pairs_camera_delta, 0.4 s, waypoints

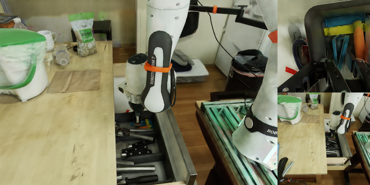R -6 137 863, -1 72 69, 1 69 -72, 29. Camera 459, 0 -80 -60

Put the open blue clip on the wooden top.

position x=-1 y=+0 z=+0 grip=-29
